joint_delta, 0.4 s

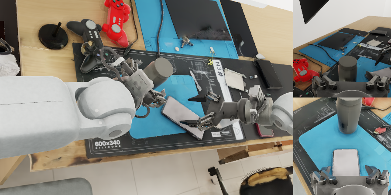R joints 39 -8 -100 102 43 -17 -39, 375 -389 35, 31 40 -86, 80 -60 1, 89. L joints 3 -65 61 -108 -69 22 -31, 430 -208 148, 49 -74 -46, -83 -56 0, 88. Camera 143 207 716, 32 -53 -78, -19 -85 50

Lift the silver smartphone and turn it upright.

R482507500496505504513500 L500500500500500500500501
